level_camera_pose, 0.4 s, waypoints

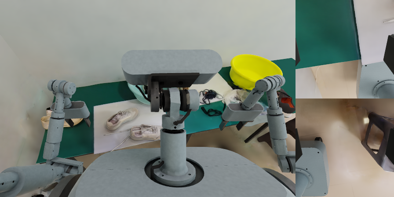R 456 696 400, 1 100 -3, 100 0 2, 88. L -374 726 431, 1 100 0, 100 -1 4, 88. Camera 885, 1 76 65, 100 -1 0
R614674350501600497600500502088 L407681358501600500600499504088

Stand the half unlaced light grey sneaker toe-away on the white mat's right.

L417681358502600504599499488088
